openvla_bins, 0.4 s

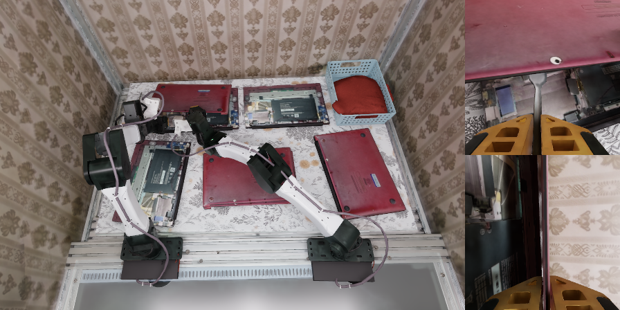R -155 -183 1160, -30 -68 67, -4 -70 -72, 3. L -275 -137 1138, 32 -29 90, 95 13 -29, 5. Camera 976, -5 -49 -87

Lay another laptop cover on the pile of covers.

127 121 115 142 128 127 0 128 128 128 128 128 128 0
